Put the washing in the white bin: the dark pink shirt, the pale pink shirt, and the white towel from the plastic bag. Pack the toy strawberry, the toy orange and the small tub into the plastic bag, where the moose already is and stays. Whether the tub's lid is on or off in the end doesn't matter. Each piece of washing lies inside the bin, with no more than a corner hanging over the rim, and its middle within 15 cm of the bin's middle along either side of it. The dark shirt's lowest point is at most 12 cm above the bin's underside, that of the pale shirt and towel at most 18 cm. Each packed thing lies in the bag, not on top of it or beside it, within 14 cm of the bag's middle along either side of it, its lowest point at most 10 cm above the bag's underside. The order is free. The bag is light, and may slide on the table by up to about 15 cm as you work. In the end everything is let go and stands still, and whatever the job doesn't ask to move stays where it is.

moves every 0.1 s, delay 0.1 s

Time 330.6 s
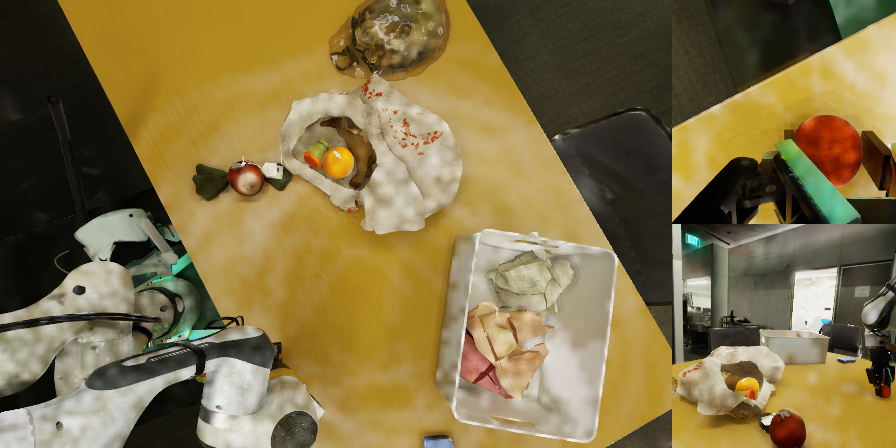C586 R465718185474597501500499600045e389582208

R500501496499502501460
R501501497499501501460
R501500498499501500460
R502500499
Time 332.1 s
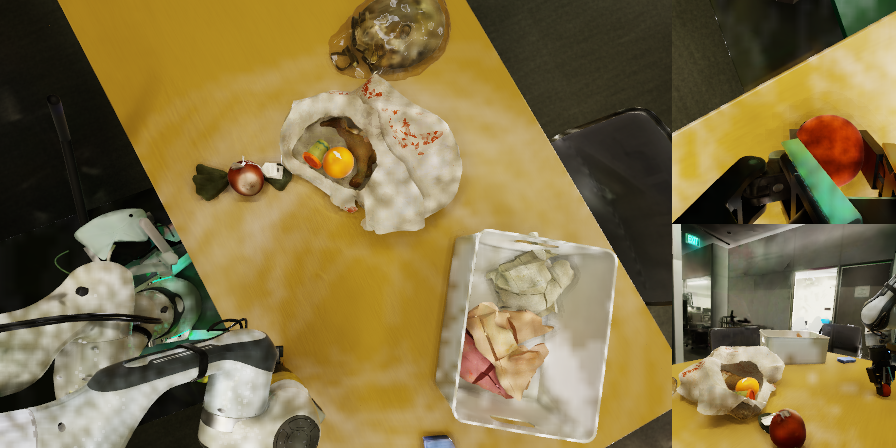C586 R466716184474597500502501600041e389582209

R509449555505487494490
R512462578508482491490
R513476593510478490490
R511485598511476491490
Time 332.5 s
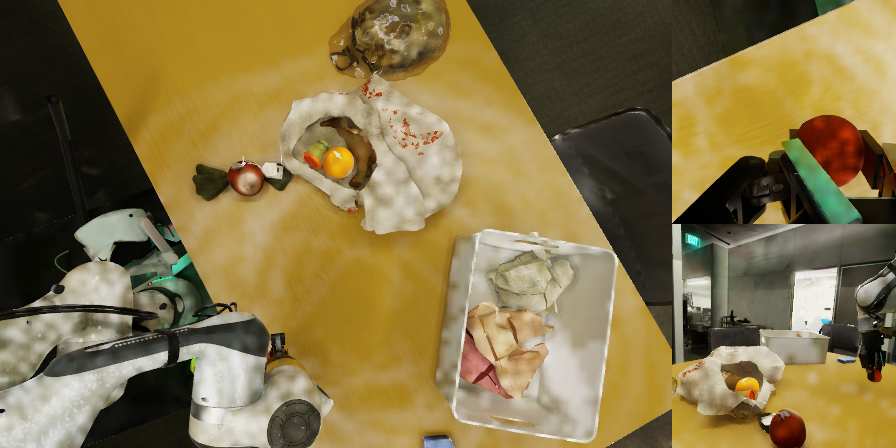C586 R472703196481598498491500600041e379583209

R510490598512476490490
R513492596512475490490
R514492594512475490490
R514492594512475490490
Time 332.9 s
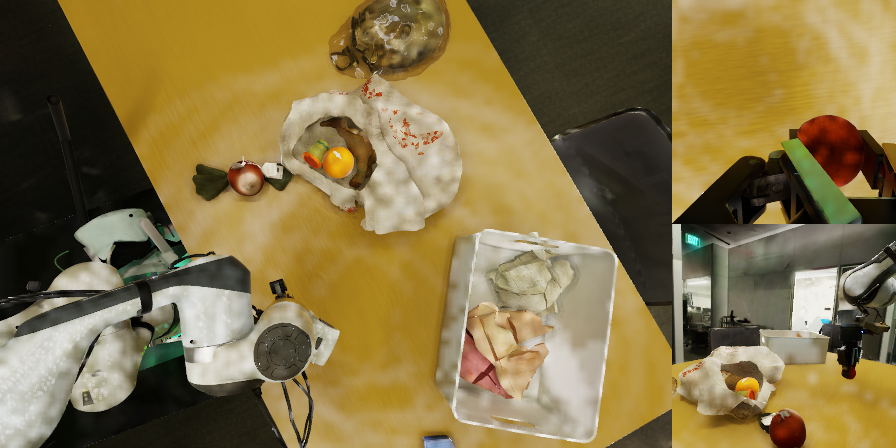C586 R478699223491600501468496595041e376584207

R515492593512475490490
R517492593511475491490
R519492593510475491490
R521492594510475492490
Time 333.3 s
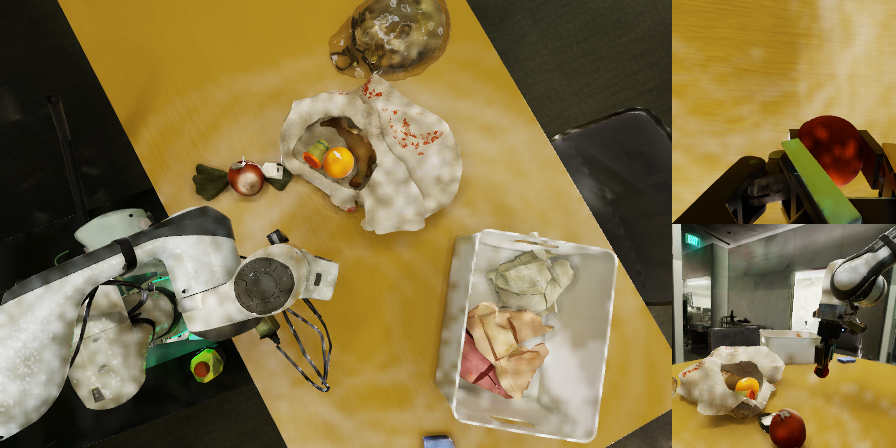C586 R484696253504599510444494582041e381584205

R522493594510475492490
R523494594509475493490
R523494594509475493490
R524494594509475492490
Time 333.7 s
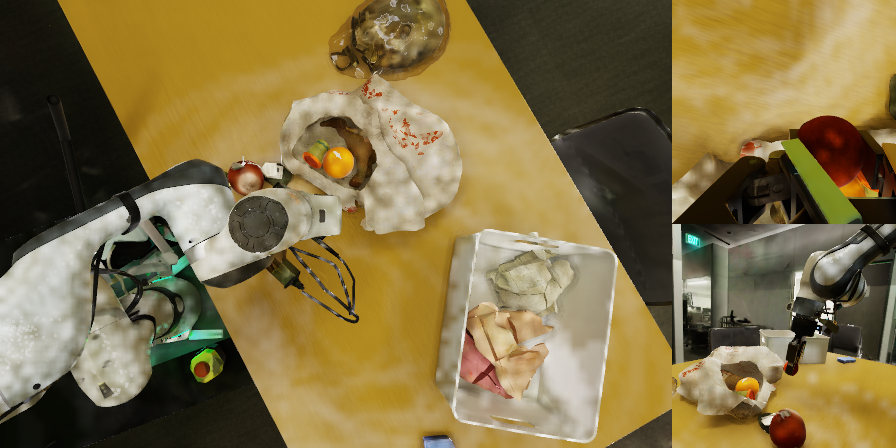C586 R491693279511597519425496567041e392582210

R524497593508476492490
R524501592508477492490
R522518581506481494490
R521533570505484496490
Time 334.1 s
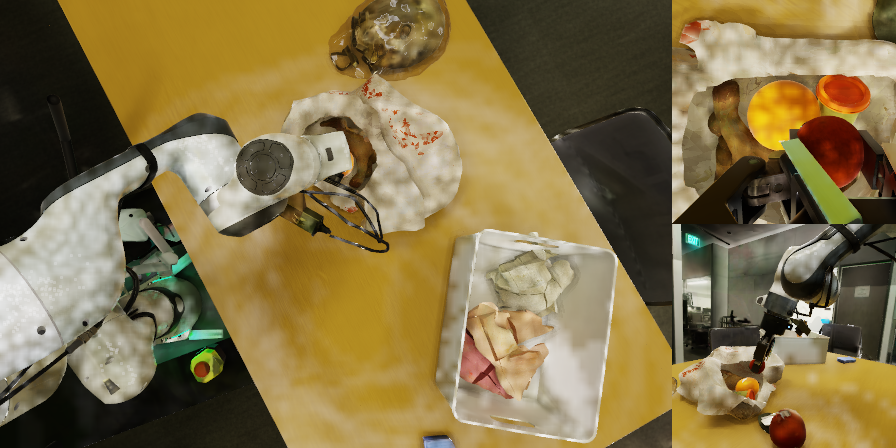C586 R497692304516594529413500549041e404582219

R518545551503490499490
R516551538502494500490
R513544526501496501490
R509534520501497500490
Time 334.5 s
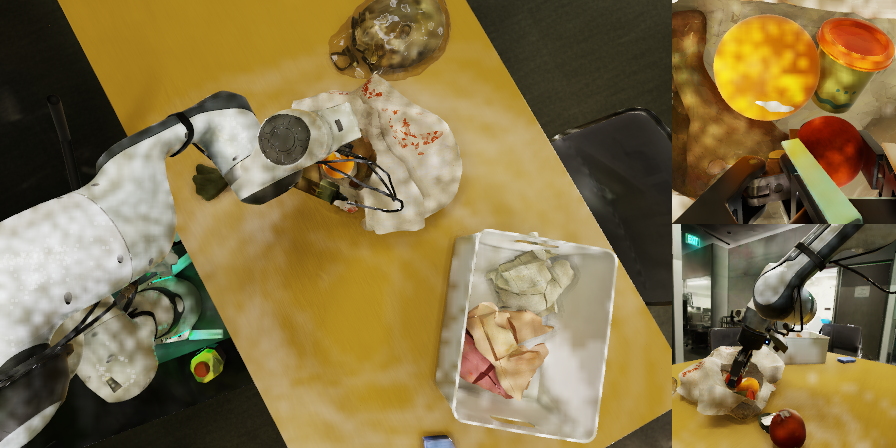C586 R501704315515594531410501543041e415585229

R506518515502497500515
R502507511502498500515
R499502507501498501515
R498501505501498501508
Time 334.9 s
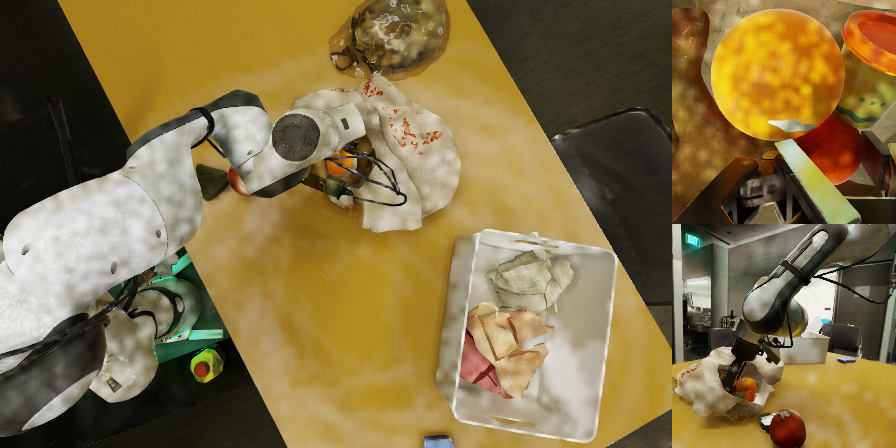C586 R503711318516594531409501542056e421587235

R498500505
R498499505
R498500504
R498500503
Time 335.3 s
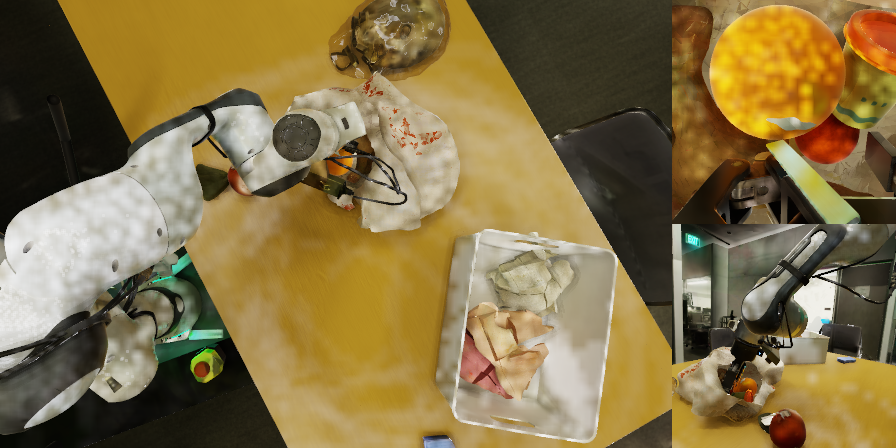C586 R503711319515593532409500542055e421587235

hold
hold
hold
R501500498
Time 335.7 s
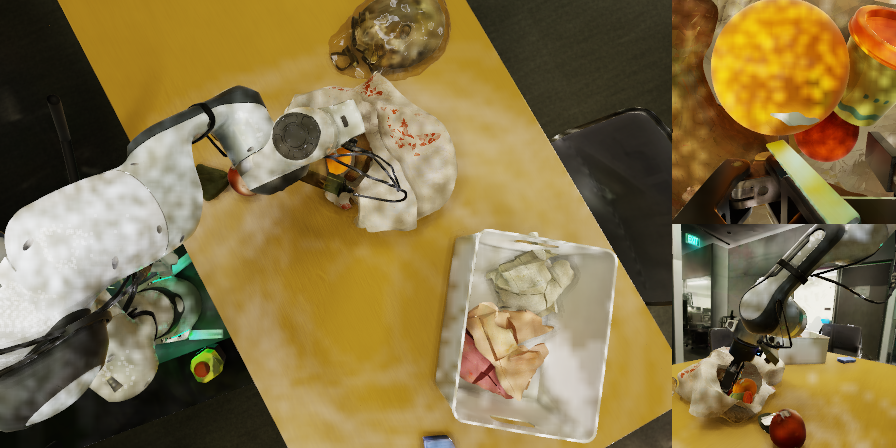C586 R503711320515593533409500541055e421588235

R501500498
hold
hold
hold
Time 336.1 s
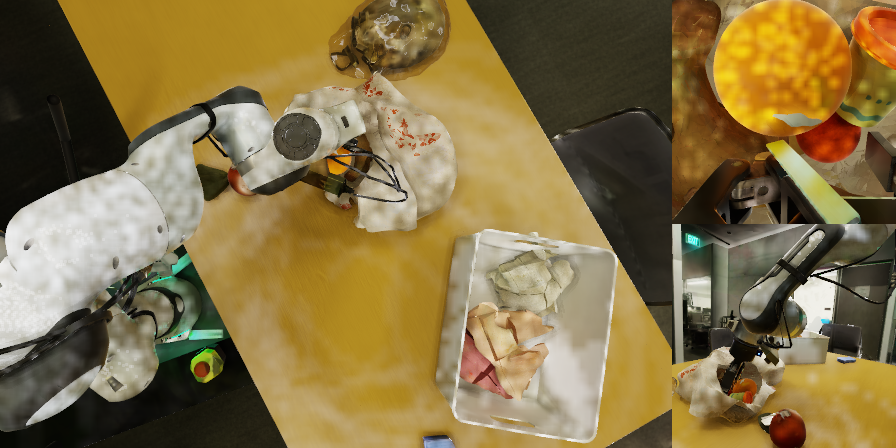C586 R503711320514593533409500541055e422588235

hold
hold
hold
R497486495
R496473490
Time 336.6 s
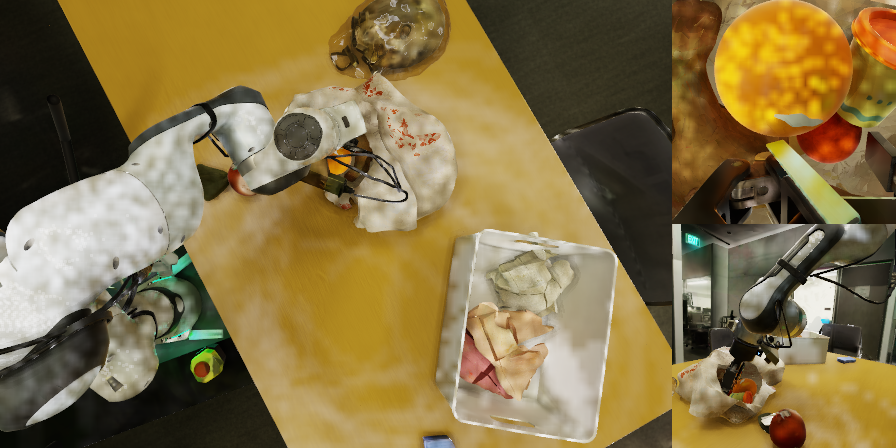C586 R503711320514593533409500541055e421587234

R492450482
R489431475
R486415470495500499513
R484408466491501499513
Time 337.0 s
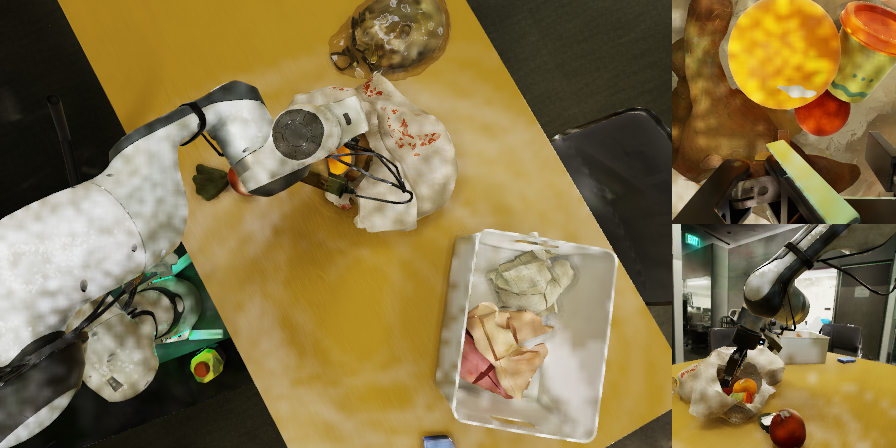C586 R502697317512594533408498539059e414584228

R486412468487503498523
R489420471485504498514
R494441477487504498518
R498459483489504498509
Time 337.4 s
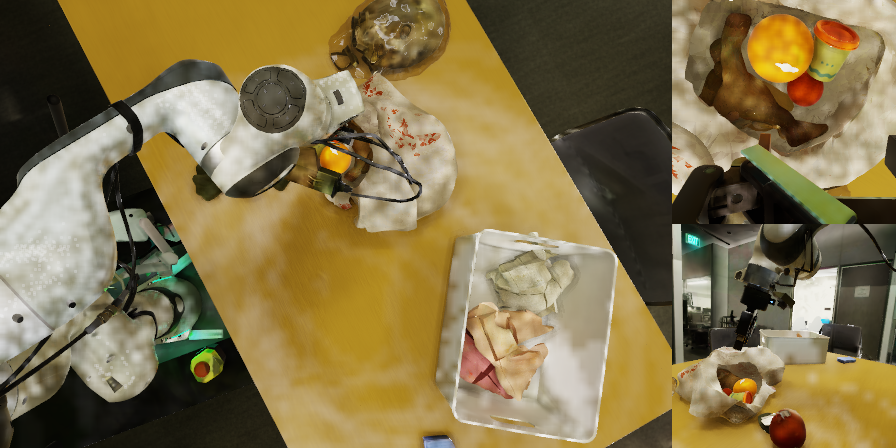C586 R497673310512596524408502538081e404582219

R502480489492504498500
R504494492494504498500
R505501495496504498500
R505503496497504498500
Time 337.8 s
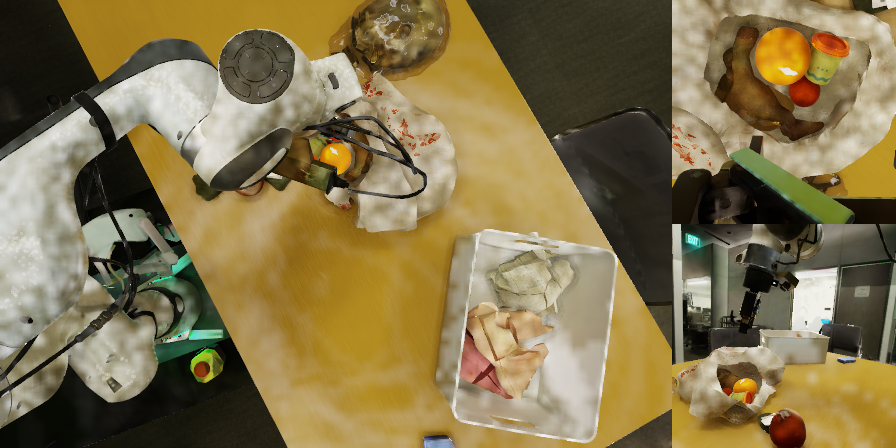C586 R496665308512598518408504538087e401581217

R505502496497504498500
R505502497497504498500
R504501498498503498500
R502501499
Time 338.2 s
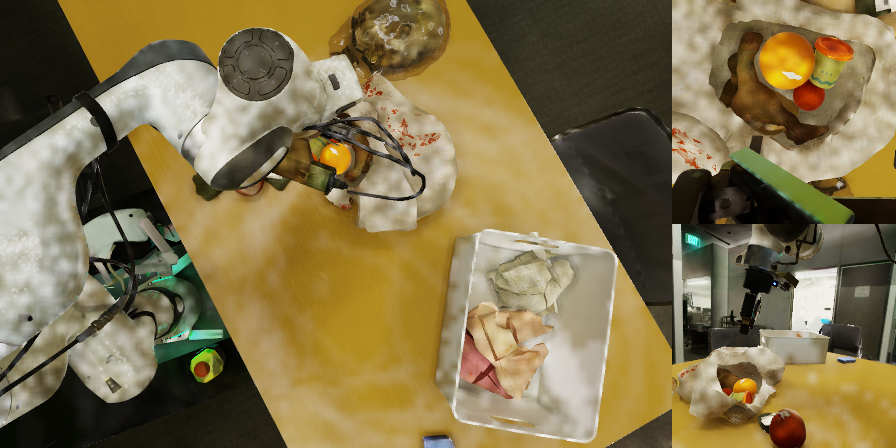C586 R497666307513598516409506541087e401581217

hold
hold
hold
hold
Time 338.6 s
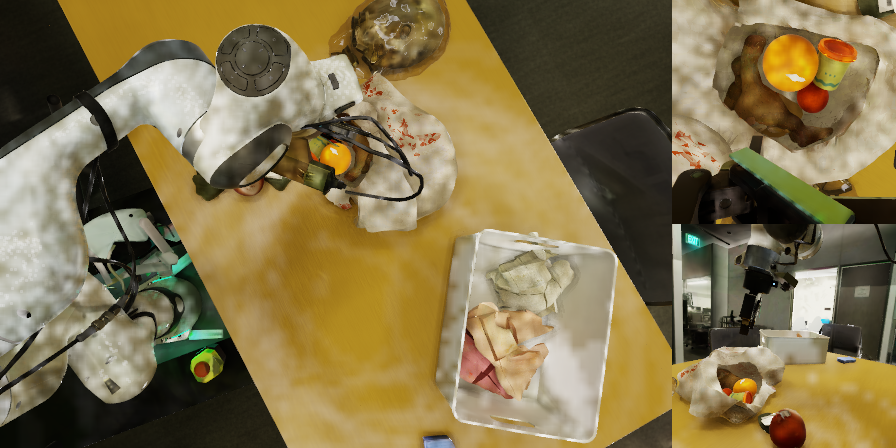C586 R497666307514598515409506542087e401581218

hold
hold
hold
hold
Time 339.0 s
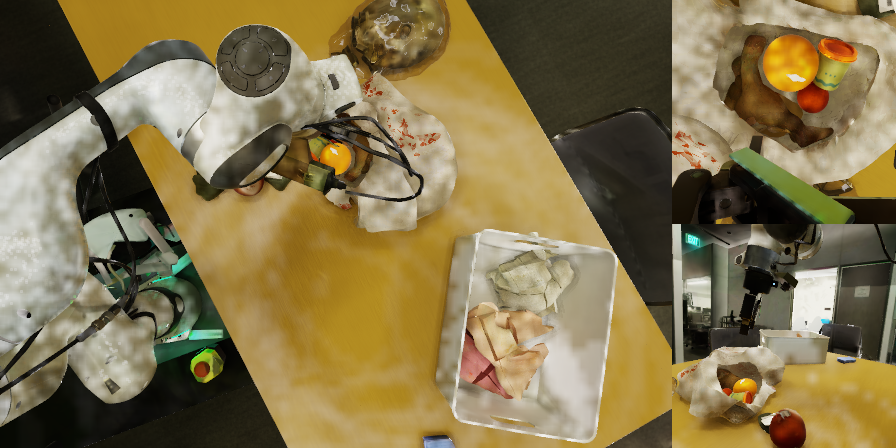C586 R497666307514598515409506542087e401581218

hold
hold
hold
hold
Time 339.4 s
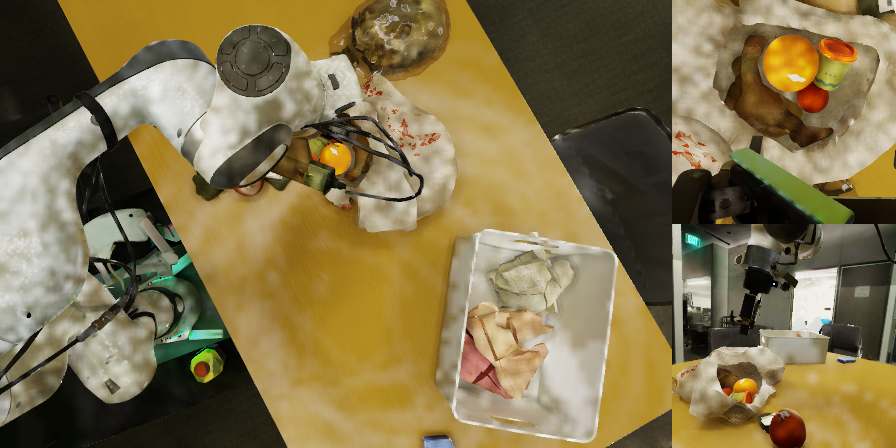C586 R497666307514598515409506542087e401581218

hold
hold
hold
hold
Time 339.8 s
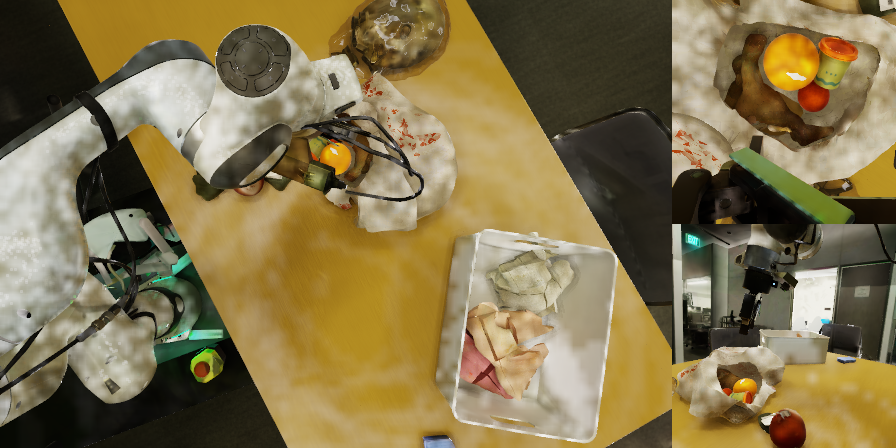C586 R497666307514598515409506542087e401581218

done
